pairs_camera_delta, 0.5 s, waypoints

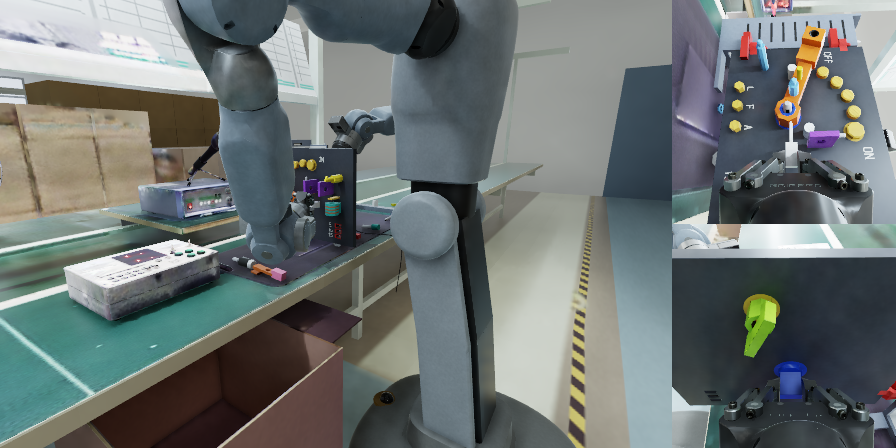R -63 -70 988, -45 81 -37, -77 -14 62, 24. L -59 -48 884, 16 -22 96, 2 -97 -23, 14. Camera 309, 0 -97 -24

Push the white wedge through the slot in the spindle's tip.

R: rotation rx=+0.0 ry=+0.0 rz=+0.0 grip=-24 | L: position x=-2 y=-2 z=+9 rotation rx=+0.5 ry=+0.0 rz=-1.6 grip=-14
